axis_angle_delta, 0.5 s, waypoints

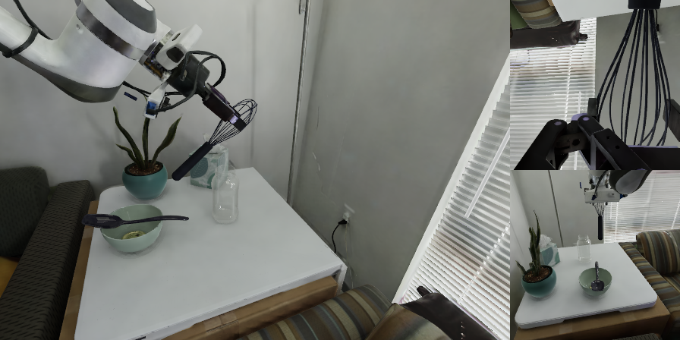R 793 -25 344, 53 -53 -67, 71 71 0, 67. Camera 330 -350 508, 77 46 -45, 53 -84 6

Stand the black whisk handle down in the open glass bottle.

position: 7.5 2.6 4.5; rotation: -0.71 -0.70 -0.02 23.5; gripper: 2.7
